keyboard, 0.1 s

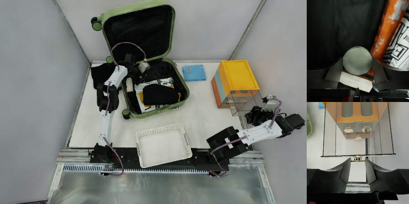R 502 763 345, -1 54 84, 100 2 0, 39. L -128 899 699, 48 82 31, 51 3 -86, 76. Camera 956, -3 87 49, 100 3 0

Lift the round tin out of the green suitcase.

R> x39 L> r10 w1 i1 x41
